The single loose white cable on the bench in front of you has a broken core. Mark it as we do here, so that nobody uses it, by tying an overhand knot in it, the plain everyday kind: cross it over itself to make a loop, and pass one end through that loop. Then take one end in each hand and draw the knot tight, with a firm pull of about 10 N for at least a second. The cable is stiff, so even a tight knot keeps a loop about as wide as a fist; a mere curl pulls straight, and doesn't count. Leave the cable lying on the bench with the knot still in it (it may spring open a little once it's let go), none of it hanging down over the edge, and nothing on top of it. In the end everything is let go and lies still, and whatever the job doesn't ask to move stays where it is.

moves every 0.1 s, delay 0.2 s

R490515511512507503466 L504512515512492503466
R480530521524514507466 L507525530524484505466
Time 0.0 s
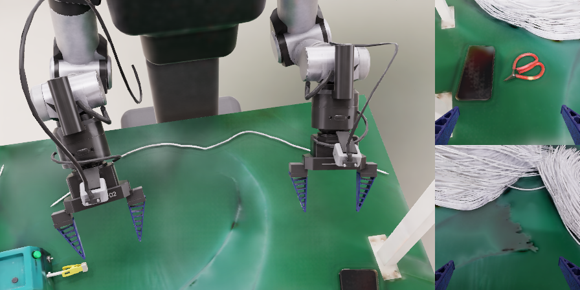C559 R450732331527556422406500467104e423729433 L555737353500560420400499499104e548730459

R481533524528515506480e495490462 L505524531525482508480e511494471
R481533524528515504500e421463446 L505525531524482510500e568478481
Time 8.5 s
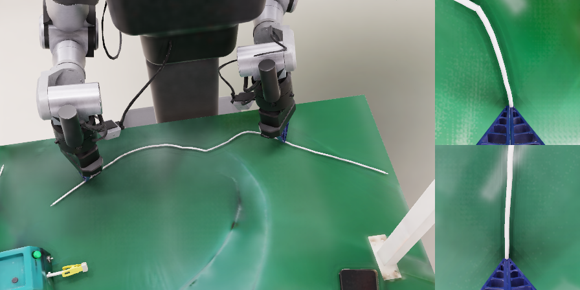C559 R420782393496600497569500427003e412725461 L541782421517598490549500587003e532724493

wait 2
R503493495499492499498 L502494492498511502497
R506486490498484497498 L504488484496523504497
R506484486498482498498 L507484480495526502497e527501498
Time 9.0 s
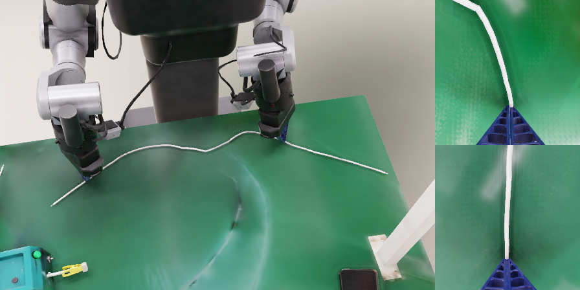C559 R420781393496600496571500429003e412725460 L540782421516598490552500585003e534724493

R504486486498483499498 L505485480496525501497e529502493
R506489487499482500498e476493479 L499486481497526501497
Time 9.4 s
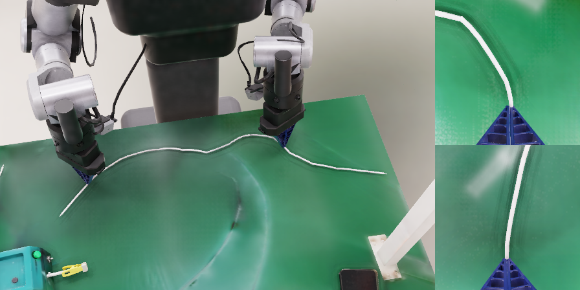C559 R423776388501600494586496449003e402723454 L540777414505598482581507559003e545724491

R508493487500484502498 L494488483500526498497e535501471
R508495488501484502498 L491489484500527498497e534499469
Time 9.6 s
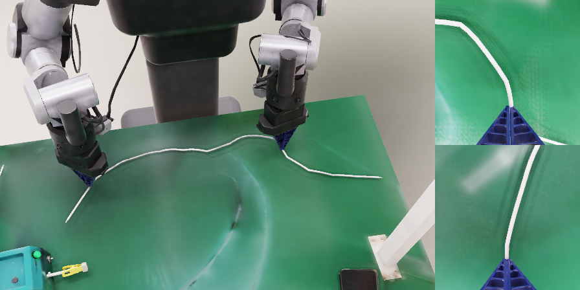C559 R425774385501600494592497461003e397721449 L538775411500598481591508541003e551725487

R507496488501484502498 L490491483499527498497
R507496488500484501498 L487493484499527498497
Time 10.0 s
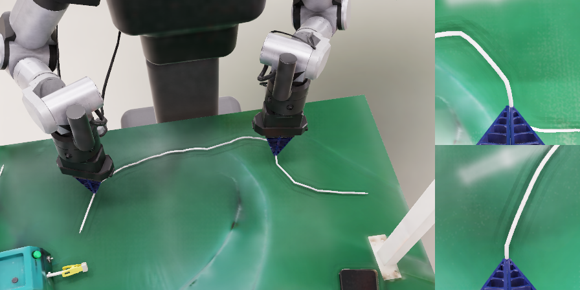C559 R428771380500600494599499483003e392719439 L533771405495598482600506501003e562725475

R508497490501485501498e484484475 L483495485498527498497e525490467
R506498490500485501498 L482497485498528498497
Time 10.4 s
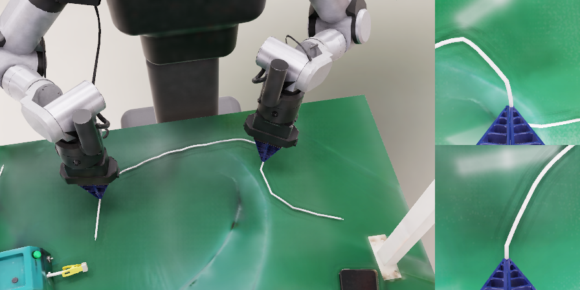C559 R432770376501600495600500506003e388714430 L526770400490598485592503461003e570723462

R508499490500485501498e488481477 L480499486497527499497e514486467
R507499490500484501498 L480501487498527500497e515484467
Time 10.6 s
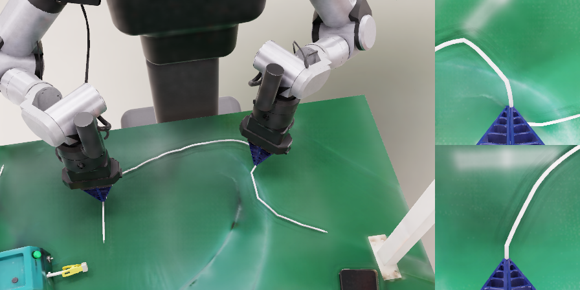C559 R434770374502600495598499517003e387713427 L521769397487598485582502443003e572721456

R509499490500484500498 L483503488498527500497
R508500488500484500498 L482506490498527501497
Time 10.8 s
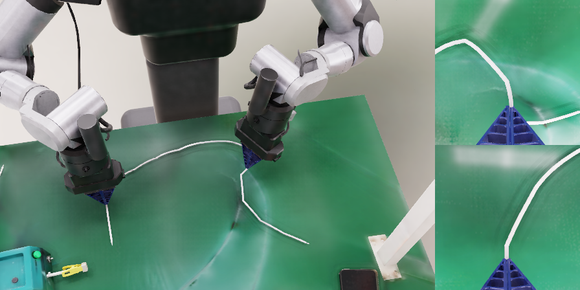C559 R437770372502600495595500532003e385709421 L515770394483598488564501423003e574718448

R509500488500483501498e496483477 L482509491498526501497
R504500492500490501498e495485483 L490506494499514500497
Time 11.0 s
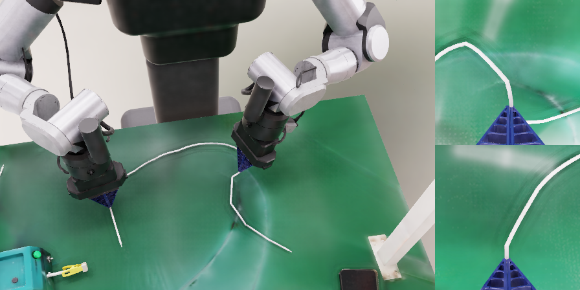C559 R438769370503600495591499540003e385708419 L512770393481598490552501414003e575717444

R499500497500497501498 L497501497500503500497e502495493
Le504496496
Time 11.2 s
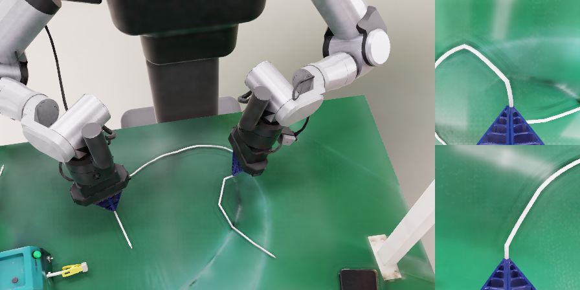C559 R440769368503600495586500551003e384705415 L509773391479597492536500407003e575716440

L501499498
hold
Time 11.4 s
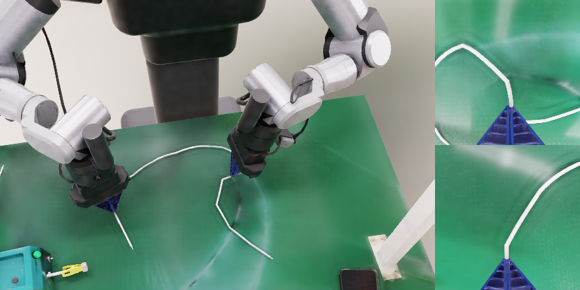C559 R440769368503600495586500551003e384704414 L508773392479597493535501406003e575715439

hold
hold
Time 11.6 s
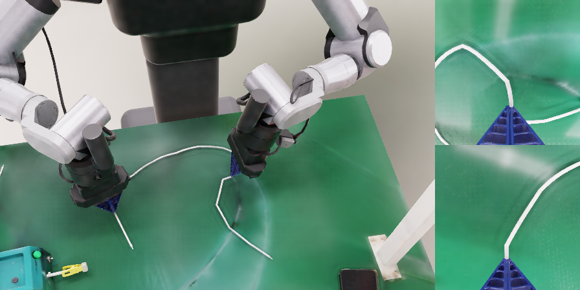C559 R440769368503600496586500551003e384704414 L509772391479597493535501406003e575715439

hold
R509499492500489500498 L495495498499513500497
R519497485500478500498 L489492497499526500497
R527497481499474499498 L488493496500528500497
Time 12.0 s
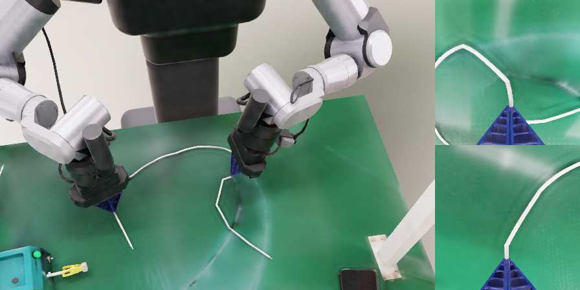C559 R440770368503600496584500554003e385704413 L508772391478597493532501405003e575714438

R530498482500472500498 L489494497500526500497
R534499485500471500498e523491469 L491497498500521499497
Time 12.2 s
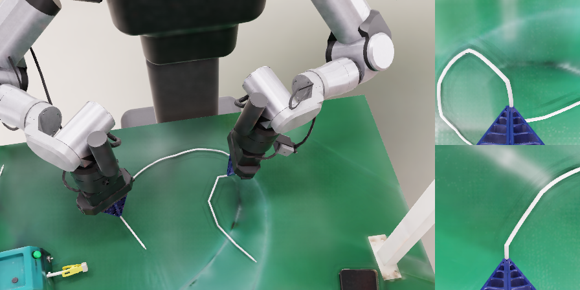C559 R445769364503600496573500569003e387703408 L506770391477597497511500401003e575712433

R536500486500471500498e525491470 L491499499500516499497e495488480
R538502488500471500498 L492501500500513500497e497489484
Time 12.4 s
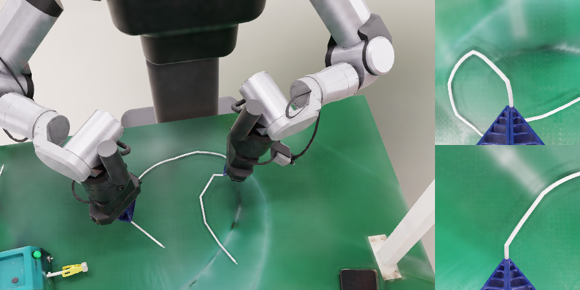C559 R452769361504600497556500583003e392702403 L503769390477597501493500400003e573710428

R540502490500471500498 L496502499500510499497
R541503493500471500498 L497504500501506499497
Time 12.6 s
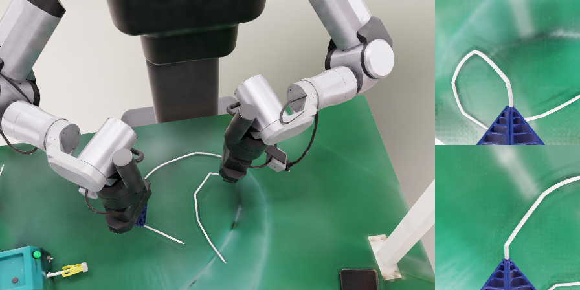C559 R459769358505600498536500593003e398700397 L501769390477597504482500402003e572708425

R541504496500471500498 L496504501501504500497
R540506500500471500498 L497505501
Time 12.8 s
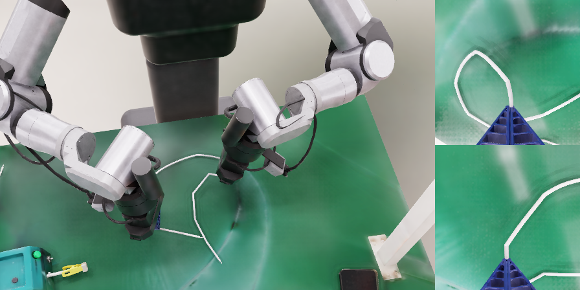C559 R470770356505600500509500600003e407699391 L501769390478597505475500403003e571707422

R540507502500471500498 L497505501500499500497
R540509505500471500498 L499506501500496500497e503498501
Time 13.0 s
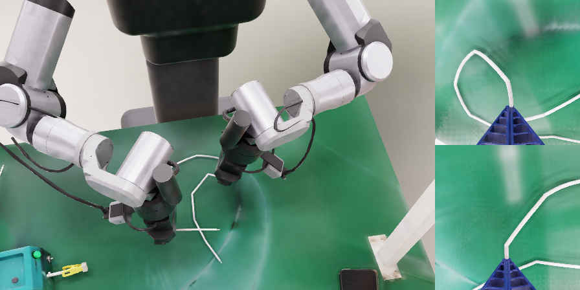C559 R476770356505600501492500600003e413699388 L500770390478597506474500403003e571707422

R541510507500471500498 L500507503500494500497e505499503
R540510509500471500498 L502507502500493500497
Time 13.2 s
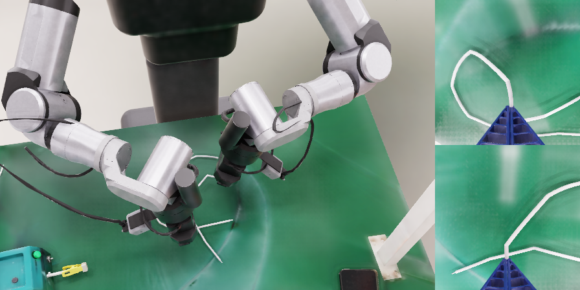C559 R485772357505600502470500595003e421698386 L500771389478597505476500403003e571707422

R540510509500471500498 L501508502501493500497
R523506505500484500498 L501505502501496500497
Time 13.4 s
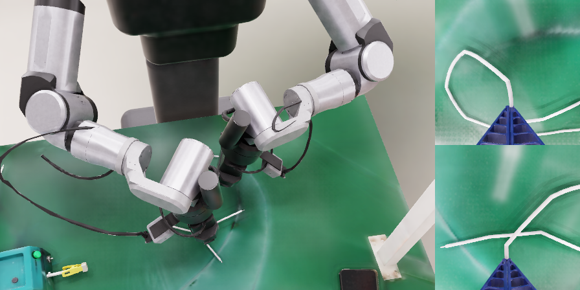C559 R493774359505600503449500586003e430697385 L500772390478597504481500402003e572707423

R506502501 L500502501
R498501499
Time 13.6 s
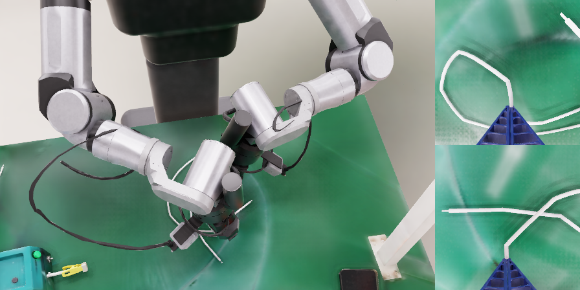C559 R501776361504600504434500575003e438696385 L500774390478597503485500401003e572708424

hold
hold
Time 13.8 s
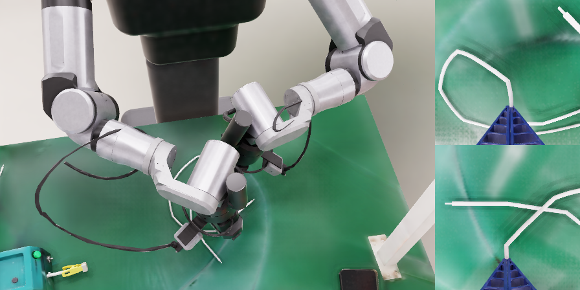C559 R501776361504600504433500575003e439696385 L500774390477597503486500401003e572708424

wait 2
R500506500500497500498 L502496500500491500497
R499512501500495500498 L504492500500482500497
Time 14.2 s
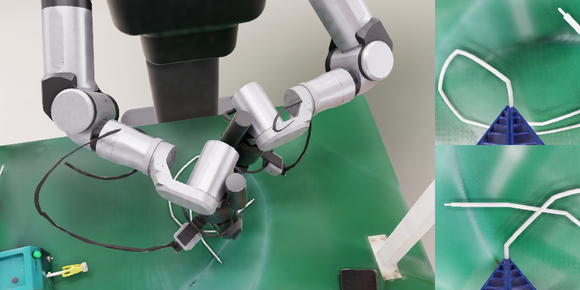C559 R501776361504600504434500575003e439696385 L500774390477597503486500401003e572708424

R494513504500492500498 L511492495500481500497
R490511506500489500498 L516494490500481500497
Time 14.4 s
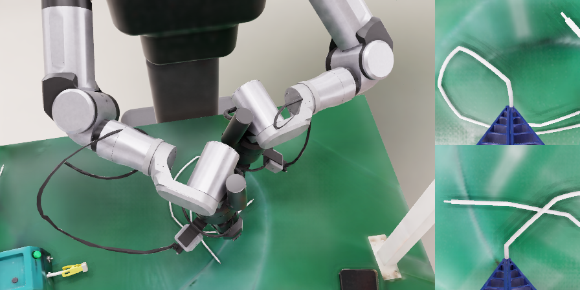C559 R501778361504600504431500573003e439696385 L501773390477597501496500400003e573708425

R487506508500486500498 L523498483499483500497
R486502511500484500498 L527501481499486500497
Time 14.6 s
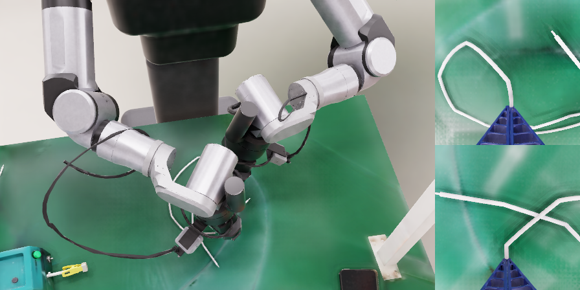C559 R500780362504600504426500568003e438697386 L503771388477597498510501401003e575709428

R487500510500486501498 L525508479500487499497
R489500509500489500498 L520514480500489500498
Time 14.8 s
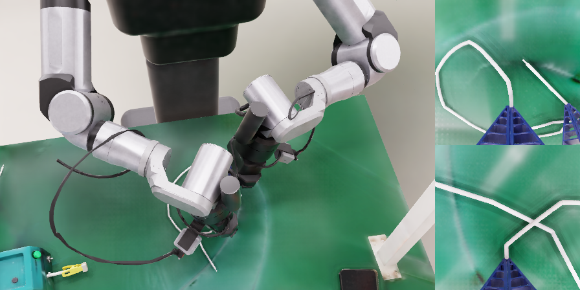C559 R497781363504600504419501559003e436698386 L508771385477597495521500402003e577708429

R492499508501492500498 L515520482500492500498
R494499507501494500498 L513524484501493500498
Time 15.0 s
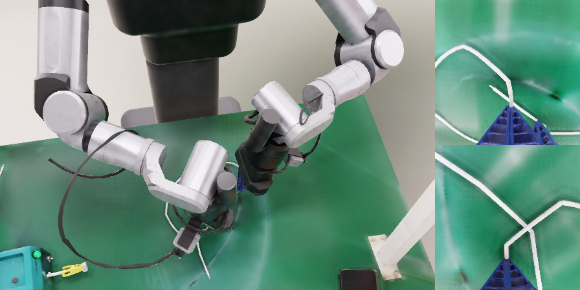C559 R494781365503600504413501549003e433698385 L513774379478597492532500405003e578708431

R498499504500496500498 L506515492501496500498
R498500501 L503505499e496505503
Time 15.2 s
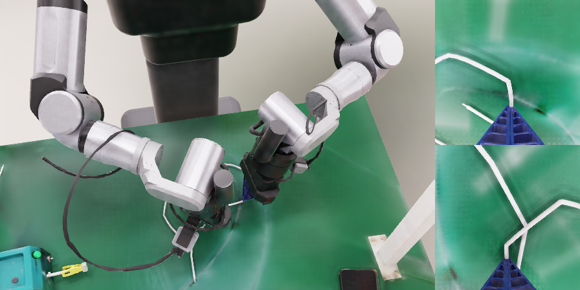C559 R493781366503600504411500546003e432698385 L516778377478597492535500406003e578709431

Le497504502
hold
